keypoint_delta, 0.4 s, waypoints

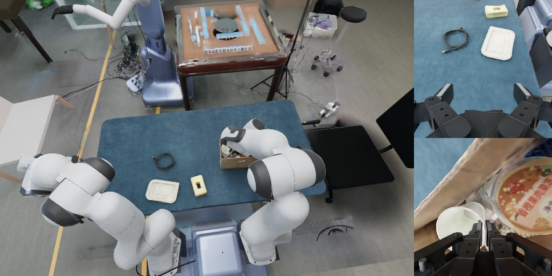R 122 1125 562, -30 95 5, 76 27 -59, 5. L -596 1037 387, 70 71 9, 13 0 -99, 85. Camera 1233, -2 86 50, 100 3 0

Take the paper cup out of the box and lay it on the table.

R503490495502501498502500498 L500500500501500496499500505
